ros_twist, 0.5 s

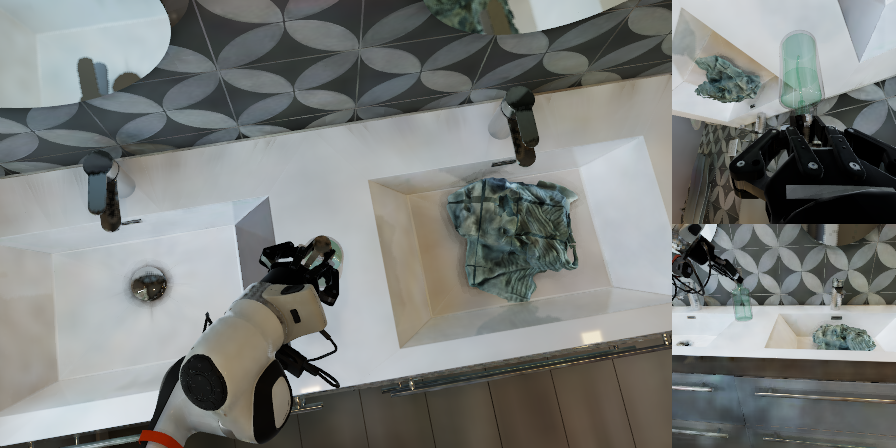R 519 125 310, 66 -32 -68, 43 90 0, 31. Camera 294 74 1375, 25 3 -97, 12 -99 0

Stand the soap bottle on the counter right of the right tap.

twist: {linear: {x: 0.001, y: 0.001, z: -0.002}, angular: {x: 0.00, y: 0.00, z: 0.00}}
gripper: {position: 0.000}
